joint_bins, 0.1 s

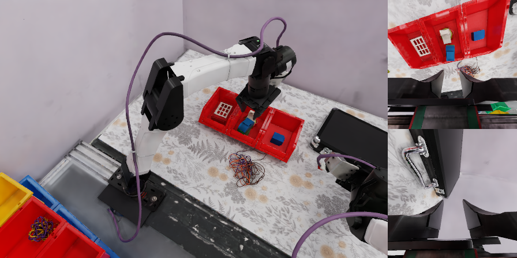R joints 7 80 23 33 15 -83, 372 -342 113, 91 -17 -38, 37 -7 93, 51. L joints -33 118 117 -69 -6 -17, 372 73 166, 34 -9 -94, -25 -97 0, 44. Camera -118 8 706, 50 29 -81, 50 -86 0

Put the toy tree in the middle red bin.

128 128 128 128 128 128 140 128 128 128 128 128 128 127
